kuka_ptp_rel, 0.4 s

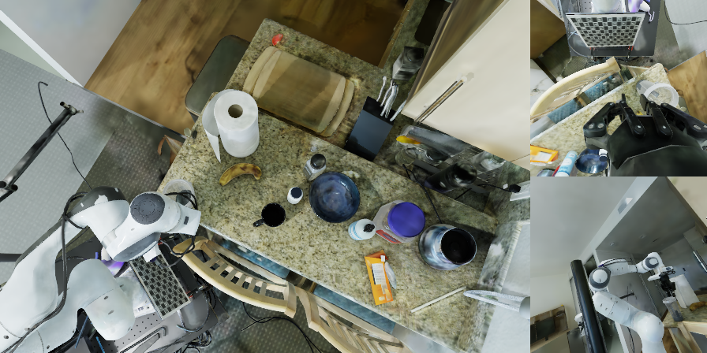R joints 3 -43 6 -143 6 99 7, 314 68 204, -4 2 -100, 3 100 2, 37. Camera 477 -153 1274, 12 18 -98, 84 -54 1

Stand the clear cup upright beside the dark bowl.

PTP_REL {A1 1.07, A2 0.94, A3 2.14, A4 -0.83, A5 0.23, A6 2.83, A7 1.10}
GRIP(37.9)
